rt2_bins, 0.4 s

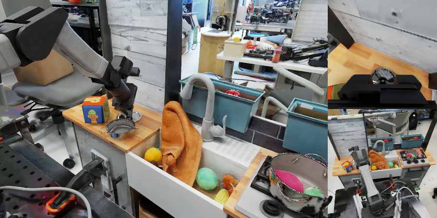R 604 177 178, 62 31 -72, 44 -90 -1, 16. Camera 117 -406 599, 68 56 -47, 64 -77 0

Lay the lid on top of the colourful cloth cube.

0 134 129 153 129 121 128 255
